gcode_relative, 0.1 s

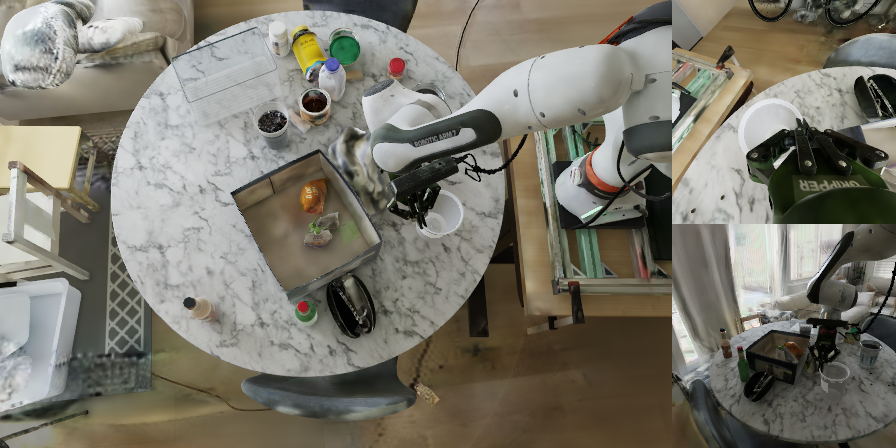R 434 112 121, -35 58 -74, 91 40 -11, 6. Camera 633 463 1232, 0 -30 -95, -100 0 0

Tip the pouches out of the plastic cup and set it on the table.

G91 G1 X0.1 Y-0.6 Z0.5 A0.0 B0.0 C0.0 S0.0
